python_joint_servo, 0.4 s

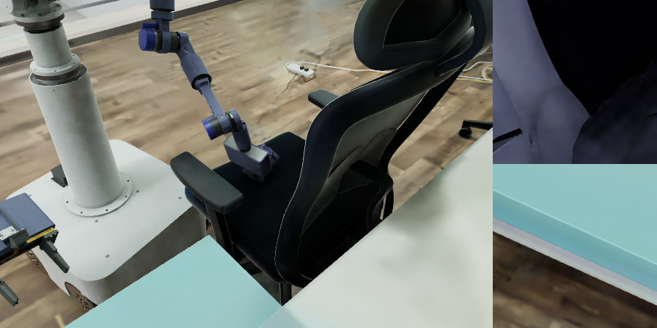R joints -85 69 106 -133 19 28 -10, 428 -425 813, 92 -1 -40, 11 -95 28, 82. L joints 31 112 -75 -51 35 80 -118, 347 282 498, 1 31 -95, 100 -3 0, 60. Camera 906 -510 1353, -46 62 -64, 80 60 0
right.servo_j([-1.478, 1.201, 1.857, -2.319, 0.337, 0.495, -0.172])
right.gripper.move(0.082)
left.servo_j([0.537, 1.960, -1.315, -0.898, 0.611, 1.392, -2.068])
left.gripper.move(0.060)

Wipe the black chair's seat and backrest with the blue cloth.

right.servo_j([-1.480, 1.204, 1.853, -2.317, 0.333, 0.490, -0.173])
left.servo_j([0.569, 1.914, -1.244, -0.940, 0.568, 1.367, -1.961])
left.gripper.move(0.058)
